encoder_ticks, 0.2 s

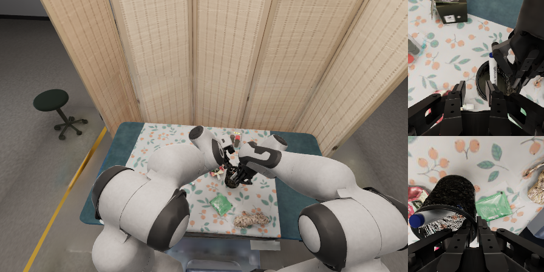R joints 18 0 -5 -142 35 134 14, 426 -84 148, -12 39 -91, -95 -31 0, 6. L joints -11 2 -15 -137 -51 152 41, 497 -28 203, 17 -49 -85, -94 -35 1, 30. Camera -64 79 1068, 64 3 -77, 8 -100 3
2250,2049,1991,431,2441,3575,2202,6,1921,2069,1880,495,1473,3781,2520,30

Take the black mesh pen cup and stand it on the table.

2251,2049,1990,431,2441,3575,2202,0,1897,2106,1858,479,1414,3886,2496,30
